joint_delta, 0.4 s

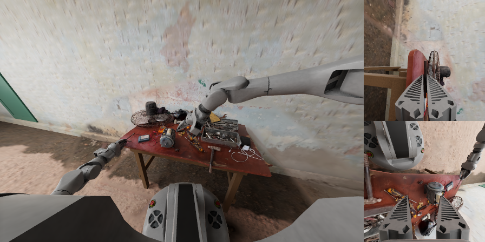R joints 25 -49 -113 -117 -14 6 48, 302 4 192, 40 36 -84, 7 90 42, 101. L joints 82 35 -7 -61 -119 24 -9, 431 495 30, 99 -5 -17, 17 0 99, 8. Base. Camera -244 23 562, 89 0 -46, 1 -100 0

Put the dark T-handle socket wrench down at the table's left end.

R500500500500500500500502 L511513475415470483653517 B500500500
